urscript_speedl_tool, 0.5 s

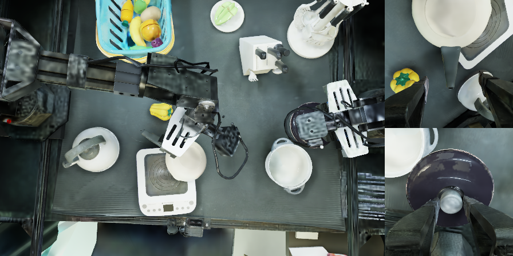R 302 577 69, -10 100 -1, -21 -1 98, 26. L -45 587 41, -28 92 -27, -42 -37 -83, 60. Camera 706, 0 99 10, 100 0 0

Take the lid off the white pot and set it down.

speedl(in_tool([0.004, 0.051, 0.149, -0.04, 0.01, 0.37]), a=5) # right
rq_move(212) # right
speedl(in_tool([0.000, 0.001, 0.001, 0.00, 0.00, 0.00]), a=5) # left
rq_move(38) # left
